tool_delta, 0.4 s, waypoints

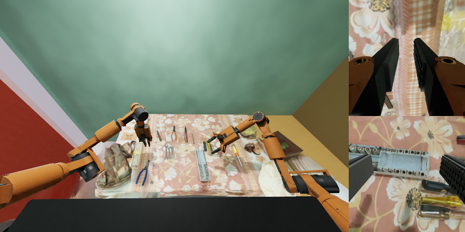R 227 674 415, -63 77 -8, -13 -1 99, 72. L -187 707 460, 3 100 -2, -100 3 -2, 17. Base. Camera 791, 0 69 73, 100 0 0

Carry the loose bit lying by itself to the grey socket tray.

R500500500500500500500 L489448508498496532499 B500500500
